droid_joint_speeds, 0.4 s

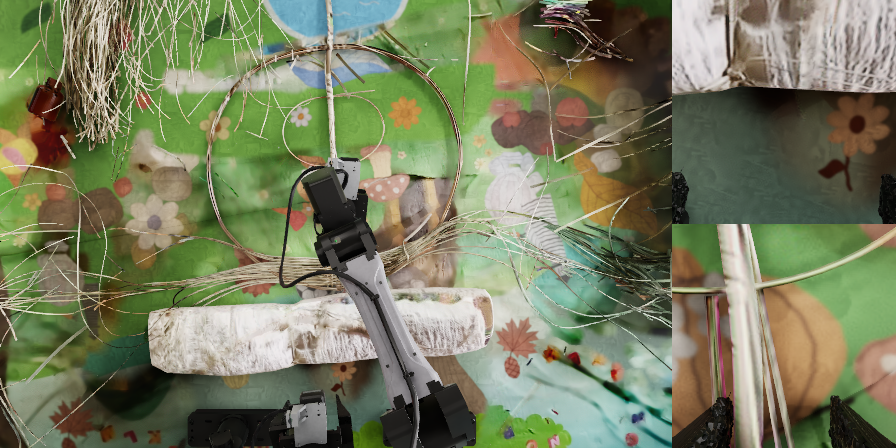R joints 24 136 107 -39 11 25, 505 -18 16, 40 -2 -92, -6 -100 0, 49. L joints -78 71 47 -64 -20 -84, 95 37 95, 34 5 -94, 10 -99 -1, 94. Camera 447 -6 722, -1 0 -100, 0 -100 0

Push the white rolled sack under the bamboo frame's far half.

[0.00, -0.01, -0.02, 0.02, 0.00, 0.00, 0.47, 0.00, 0.00, 0.00, 0.00, 0.00, 0.00, 0.00]
